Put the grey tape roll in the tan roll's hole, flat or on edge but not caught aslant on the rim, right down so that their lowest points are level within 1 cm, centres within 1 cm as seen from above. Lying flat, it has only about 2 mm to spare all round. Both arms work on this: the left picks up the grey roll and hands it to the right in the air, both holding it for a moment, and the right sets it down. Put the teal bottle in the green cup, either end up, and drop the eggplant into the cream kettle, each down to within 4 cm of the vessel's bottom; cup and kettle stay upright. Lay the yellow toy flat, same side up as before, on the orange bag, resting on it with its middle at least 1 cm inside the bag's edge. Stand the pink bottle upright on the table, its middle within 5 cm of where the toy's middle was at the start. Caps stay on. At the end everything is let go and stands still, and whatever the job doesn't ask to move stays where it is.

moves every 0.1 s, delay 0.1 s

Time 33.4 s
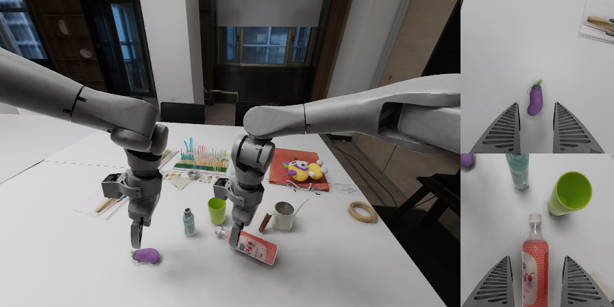C529 R511639353497599514545489589101e582532320 L434626343477597499500501600067e415487300 E500530

R498528498e496506500
R498522497e496499501
R496513502
R497506502501500500460
R499504499500501500460
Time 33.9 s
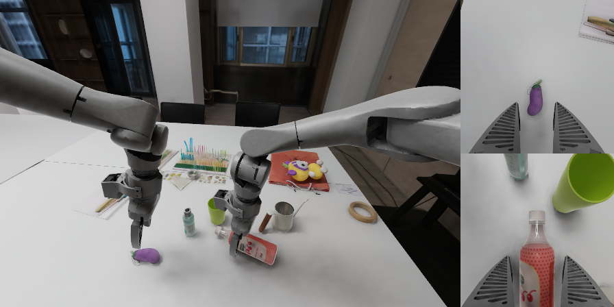C529 R511648354497599514545489589083e580536320 L434626343477597499500501600067e415487300 E500530

R499503497500500500478
R500503496e500495500
R500503495e500495500
R500502496
R500502495499500500506
